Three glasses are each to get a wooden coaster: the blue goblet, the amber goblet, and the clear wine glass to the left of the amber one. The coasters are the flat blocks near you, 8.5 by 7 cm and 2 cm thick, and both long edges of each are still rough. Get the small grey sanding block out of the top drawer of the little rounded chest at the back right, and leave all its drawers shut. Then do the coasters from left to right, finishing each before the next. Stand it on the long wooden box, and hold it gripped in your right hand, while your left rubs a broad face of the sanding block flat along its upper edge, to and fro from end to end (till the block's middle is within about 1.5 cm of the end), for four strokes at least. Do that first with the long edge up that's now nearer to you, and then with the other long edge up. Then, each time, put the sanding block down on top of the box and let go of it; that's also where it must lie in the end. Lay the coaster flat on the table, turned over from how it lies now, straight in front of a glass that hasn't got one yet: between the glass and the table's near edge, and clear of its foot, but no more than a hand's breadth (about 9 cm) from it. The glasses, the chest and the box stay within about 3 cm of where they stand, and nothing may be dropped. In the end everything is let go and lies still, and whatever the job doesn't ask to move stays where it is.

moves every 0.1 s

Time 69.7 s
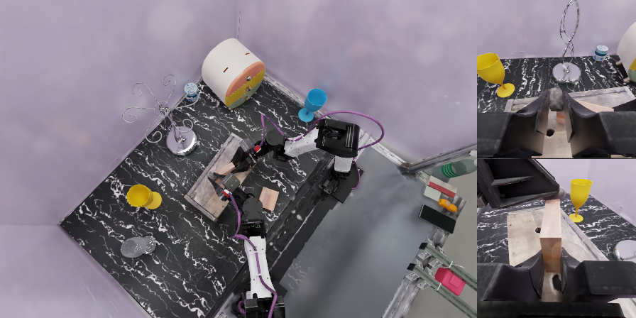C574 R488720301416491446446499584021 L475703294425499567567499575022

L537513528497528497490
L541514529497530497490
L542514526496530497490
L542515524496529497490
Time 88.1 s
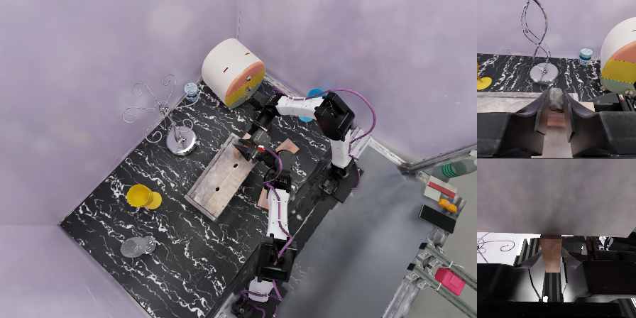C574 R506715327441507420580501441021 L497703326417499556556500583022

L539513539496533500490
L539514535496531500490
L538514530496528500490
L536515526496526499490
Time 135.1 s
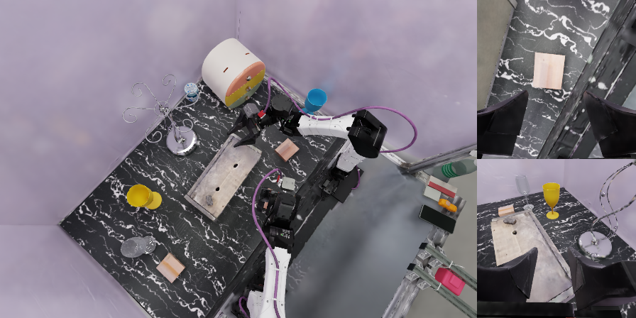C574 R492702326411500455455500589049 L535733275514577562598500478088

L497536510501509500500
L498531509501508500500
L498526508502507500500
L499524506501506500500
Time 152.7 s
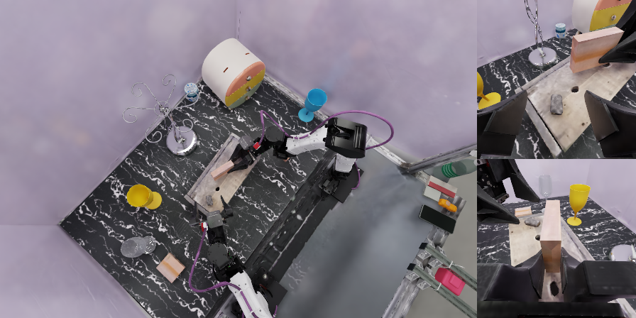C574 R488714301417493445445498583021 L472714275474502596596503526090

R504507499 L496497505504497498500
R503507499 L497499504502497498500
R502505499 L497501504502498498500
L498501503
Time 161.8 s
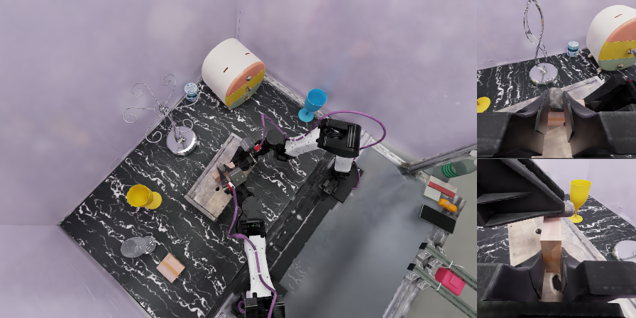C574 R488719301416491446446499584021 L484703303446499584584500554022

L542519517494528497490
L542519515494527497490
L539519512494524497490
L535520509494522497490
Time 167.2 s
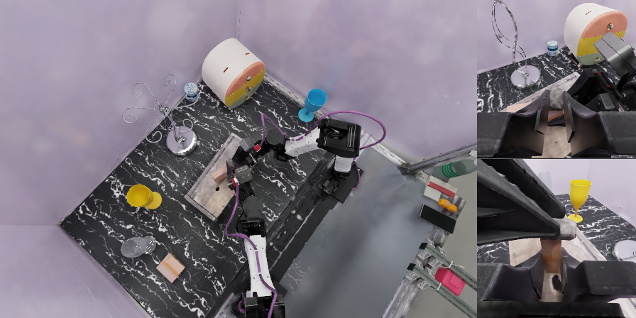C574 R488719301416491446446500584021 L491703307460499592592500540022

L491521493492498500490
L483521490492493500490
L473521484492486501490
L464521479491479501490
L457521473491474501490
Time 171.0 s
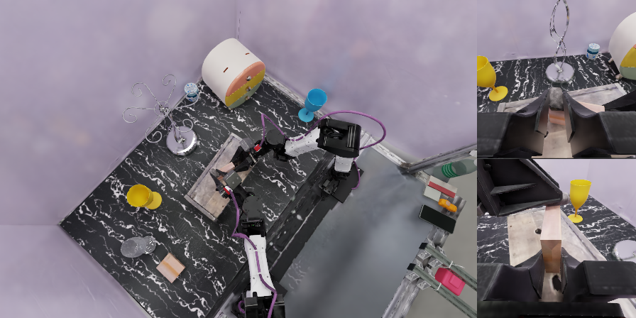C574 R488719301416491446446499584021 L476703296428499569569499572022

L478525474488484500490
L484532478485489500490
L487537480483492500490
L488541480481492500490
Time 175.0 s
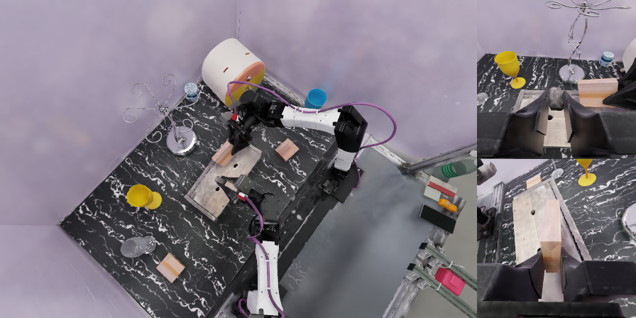C574 R490715318431526433441532574021 L482692288416500554554498584022

R537483516480488489490 L508502507499493500490
R537482514477490493490 L508503507499493500490
R533479513476492496490 L509503507499493500490
R526477509479494501490 L509504507498493500490
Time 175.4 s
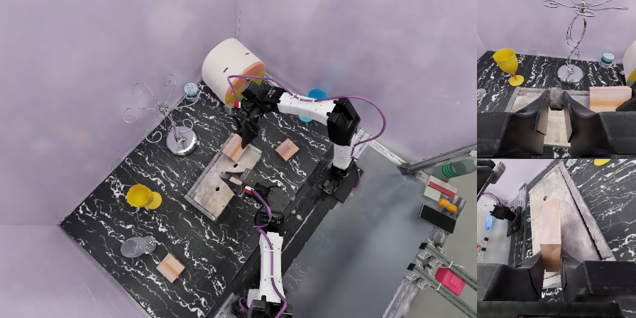C574 R501717326440521423446560559021 L486693292413499549549497587022

R519474506484496505490 L508504507498493500490
R510472501476500490490 L508504507498493501490
R503471500468503474490 L508504506498493501490
R498471501459506459490 L509504506497493501490
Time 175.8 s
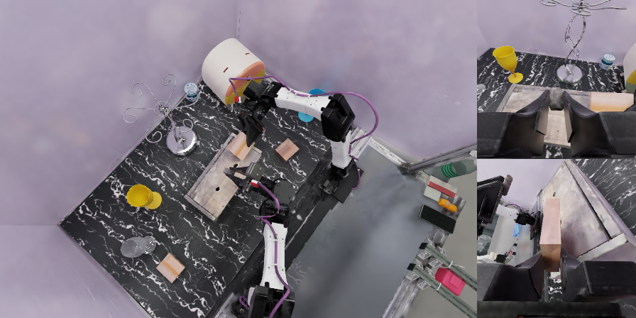C574 R505717327441516420462581544021 L490693296410499544544497590022

R497473502453507449490 L509503507497493500490
R498472502451508444490 L509503507497493500490
R497471503450509443490 L508505507497493500490
R496470503451509444490 L508508506495493501490
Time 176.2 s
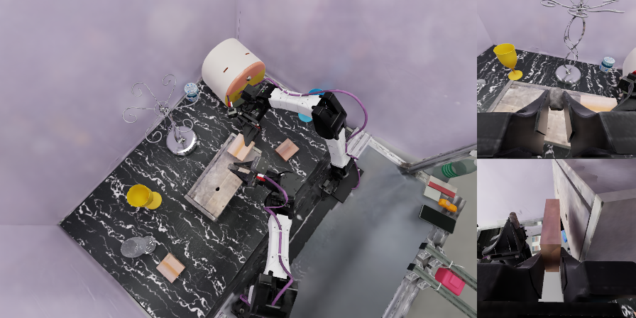C574 R506717325443515419521598503021 L493693299408499538538495592022

R496470504454509449490 L508509505495494501490
R497474504462508459490 L506507503495495501490
R497475505466507465490 L505504502496496501490
R496474506470506469490 L504503502496496501490
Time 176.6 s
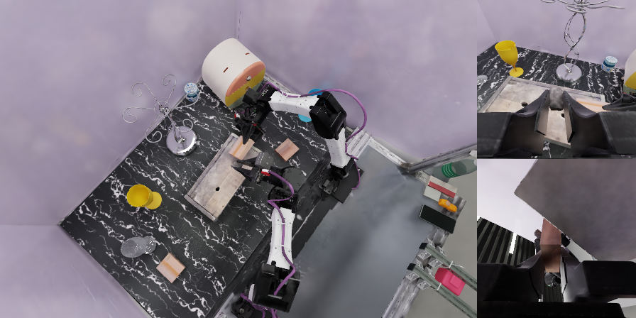C574 R505716325443511419563570466021 L495694301406500534534495594022

R498476504471506467490 L504503503496496501490
R499478503478505474490 L503505502495497501490
R500479503472506466490 L503505501495498501490
R499480502468506457490 L502505501495498501490
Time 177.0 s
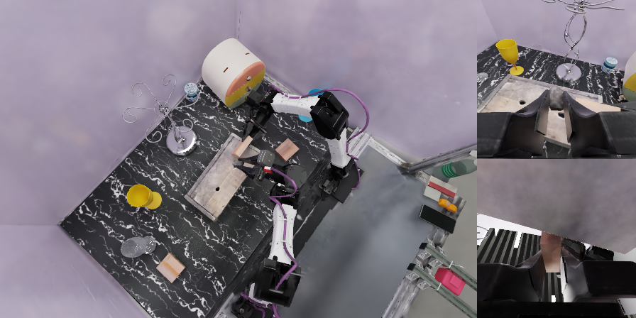C574 R506715326442508419579530447021 L497694303405500532532495595022

R499480502475505466490 L502505500495498501490
R498481502485503480490 L501506500495499502490
R498480502496502494490 L500507499494499502490
R498480502 L499506498495500502490
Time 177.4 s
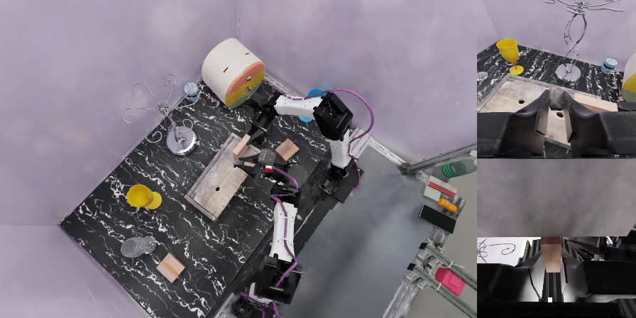C574 R506715326442508419581495442021 L497693303405500530530494595022

R499480501504501505490 L499506498494500502490
R500480501505500507490 L499506498494500502490
R500481501505500508490 L499507498494500501490
R500483501504500507490 L499507498495500501490
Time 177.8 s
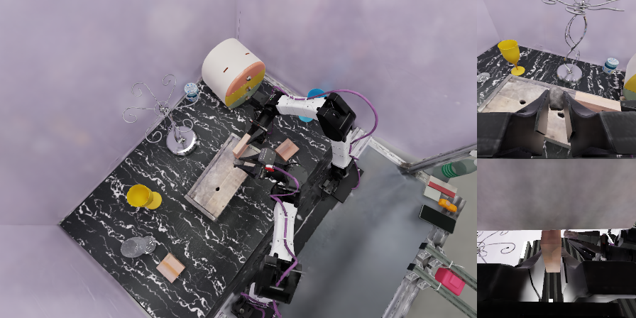C574 R506712326442509419581496441021 L497693303405500530530497595022

R499488502503500506490 L500507499496500501490
R498491502502500505490 L500505499
R498494502501500504490 L500503499
R499496502
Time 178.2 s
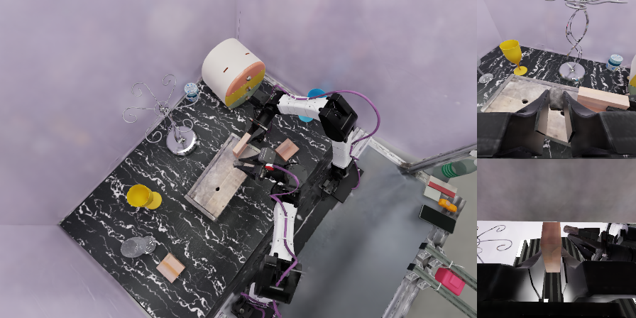C574 R505711326441509420581500441021 L497695303405500530530500595022

R500497501
R500497501
R500498500
R500500500 L498500505502501500490
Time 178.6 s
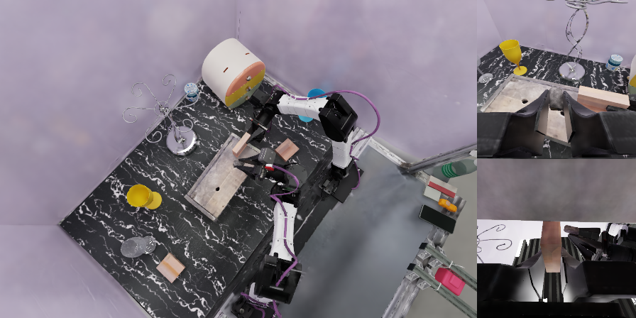C574 R505711326441509420581501441021 L497695303405500530530499595022

R501502500 L497501510
R501507500 L493502522502503500490
R501511500 L491502531502505500490
R501512499 L491497530503505500490
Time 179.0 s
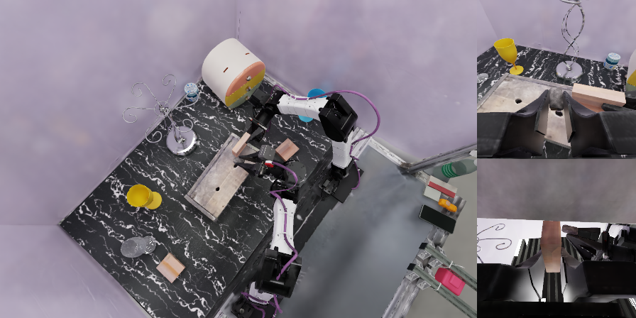C574 R505710326441509420581503441021 L497698307405500532532500595022

R502516499 L489495529505505499490
R502519499497500498490 L490496526505505499490
R503521499496500497490 L492497526505505499490
R502520499496500496490 L493497521504504499490
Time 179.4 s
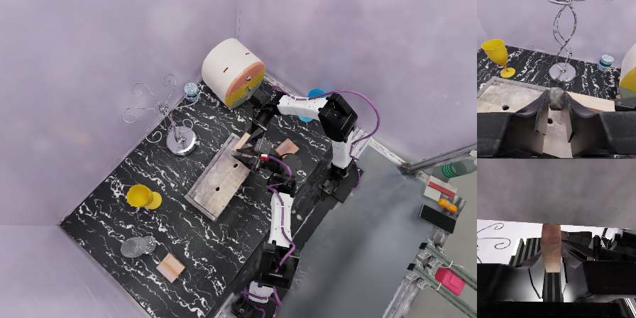C574 R505711327441509420581505441021 L495699313406499535535497594022

R502519499496500496490 L494499516503503500490
R502519499496500496490 L495500512503503500490
R502520499496500496490 L495501510503502500490
R502520499496499496490 L495502510503502499490
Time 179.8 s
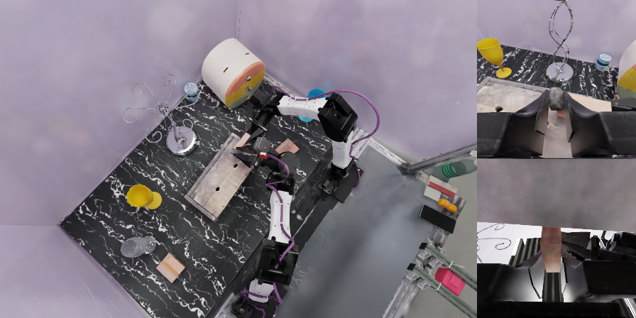C574 R505712327441509420580506441021 L495700315407499536536496593022

R502519499496499496490 L494501509503502499490
R502518499495499496490 L495503508
R501516499496499496490 L495505507
R501514499496500497490 L495503506
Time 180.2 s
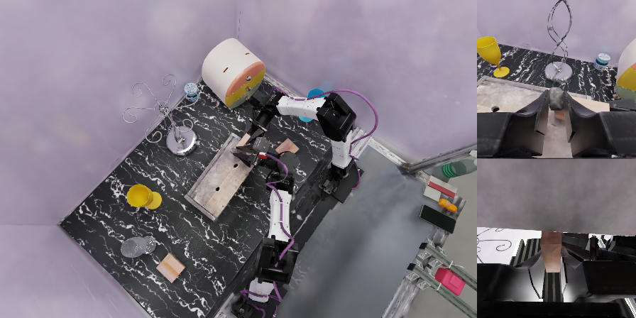C574 R505714327441509420581505441021 L495702316407499536536496593022

R501513499496500497490 L495502505
R501512500497500498490 L495501505
R501511499496500497490 L495500504
R501509499497500497490 L495500504
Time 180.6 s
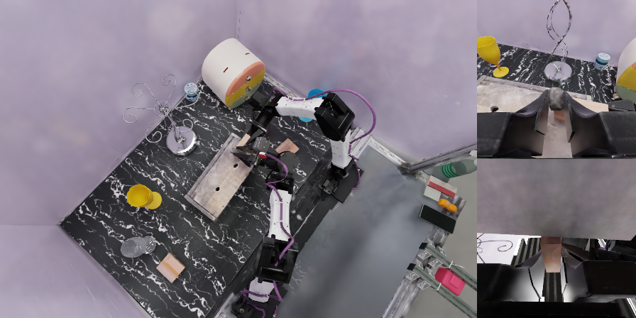C574 R505715327441507419581503441021 L495702317407499537537496593022

R501507499498500497490 L495500504
R500506499500500497490 L495500503
R500506499500500497490 L497500502
R500506499501500497490 L499499501
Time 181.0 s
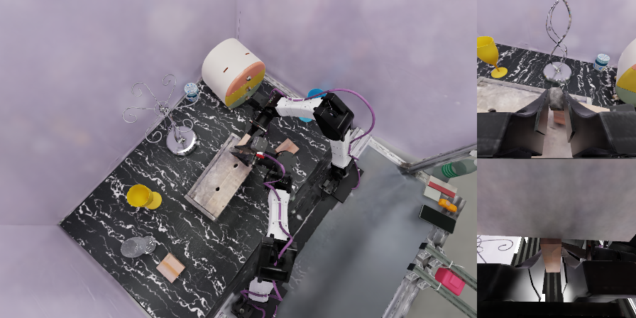C574 R505715327441505419581503441021 L493703317407499537537495593022

R500505499501500497490
R500505499502500497490
R499505499503500497490
R499504499503501498490
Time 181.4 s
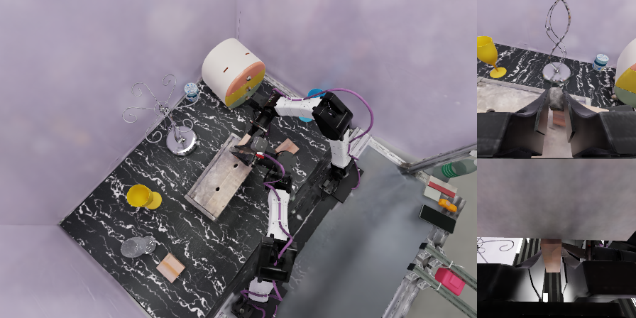C574 R506715327442505419581501441021 L493702317407499538538494593022

R499504499503501498490
R499504499503501499490
R499504499503500499490
R499503499504500499490
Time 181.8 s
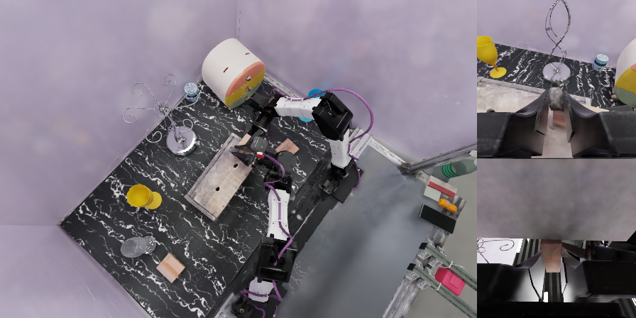C574 R506716327441504419581500441021 L493702317407499538538494593022

R499503499504501498490
R499503499504501498490
R499503499503500499490
R499503499503500499490
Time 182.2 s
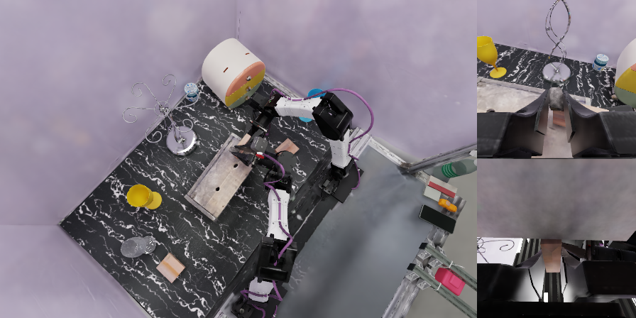C574 R506716327441504419581500441021 L493702317407499538538494593022

R499503499503500499490
R499503499503500499490
R499503499503500499490 L501503500497501501490
R499503499 L501505501494501502490
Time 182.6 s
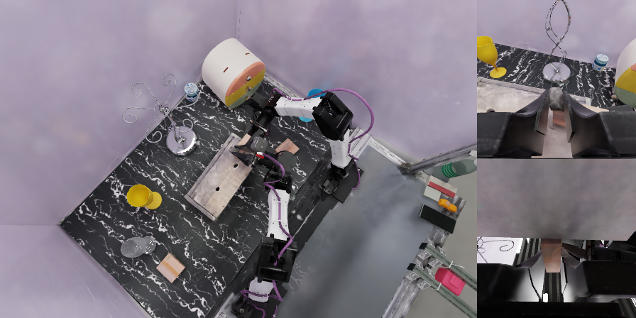C574 R506715327441505419581501441021 L493702317407499538538494593022

R499503499 L501509500493501502490
R499503499 L500512500492501502490
R499503499 L509511511495508501490
R499503499 L519508522497516501490
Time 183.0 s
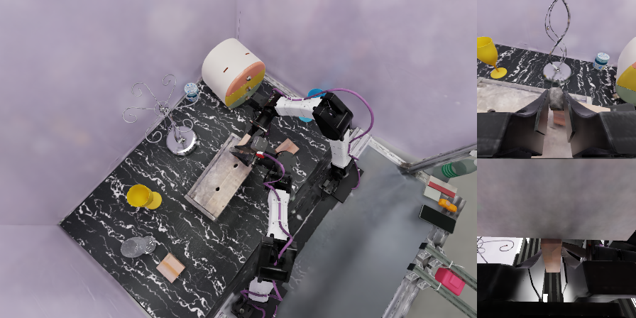C574 R506715327441505419581501441021 L493703318408499538538496592022

R499503499 L524507530498522501490
R499503499 L527507537498527502490
R499503499 L532507543497532502490
R499503499 L531508537497529502490
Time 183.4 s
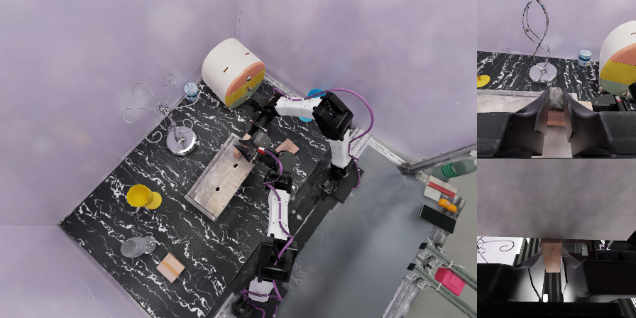C574 R506716327441505419581501441021 L497703325416498554554497584022

R499503499 L530509533497527501490
R499502499 L531510531497526501490
R499502499 L532510528497525501490
R499502498 L533510527497525501490
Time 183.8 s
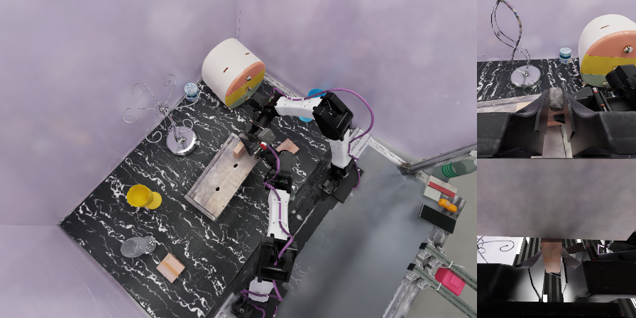C574 R506716327441506419581501441021 L502703331427498568568497573022

R499502498 L531511523497523501490
R499502498 L529511520496520500490
R499502498 L522523513492515501490
R499502498 L517532508489511501490
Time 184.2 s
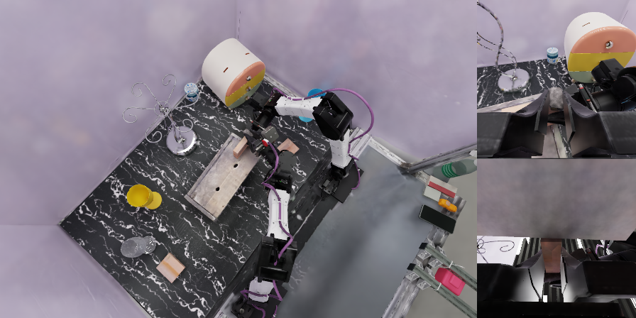C574 R506716327441506419581501441021 L507703335436497577577498564022

R499502498 L515539506486510501490
R499502498 L514544505485509502490
R499501498 L514548504483509502490
R499501498 L514552504482509502490
R499501498 L513554503481508502490
R499501498 L511556502480507503490
R499501498 L510557501479507503490
R499501498 L507558500479506503490
R499501498 L506560498478505503490
R499501498 L506560498478505503490
R499501498 L506560498478505503490
R499501498 L506560498478505503490
R499501498 L506560498478505503490
R499501498 L506560498478505503490
R499501498 L506560498478505503490
R499501498 L506560498478505503490
R499501498 L506560498478505503490
R499501498 L506560498478505503490
R499501498 L505539500486504502490
R499501498 L505518502495503500490
R499501498 L492514495495496501490
R499501498 L479511488495489502490
R499501498 L474510486495487502490
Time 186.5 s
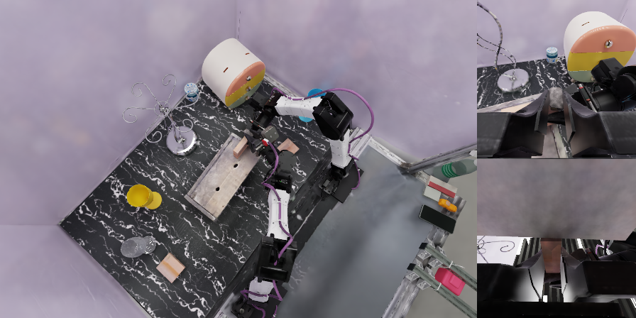C574 R506716327441507420581501441021 L507703335436498577577499564022

R499501498 L470509478495480501490
R499501498 L464509470495474501490
R499501498 L462509464495470501490
R499501498 L462508462495469500490
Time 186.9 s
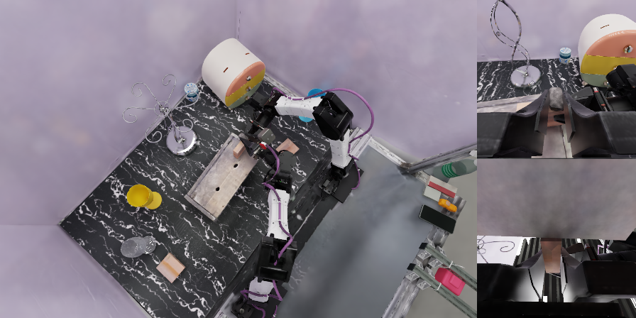C574 R506716327441507420581501441021 L501703330425498566566498575022

R499501498 L466508461496470500490
R499501498 L468508460496470500490
R499501498 L471507459496470500490
R499501498 L474507459497471499490
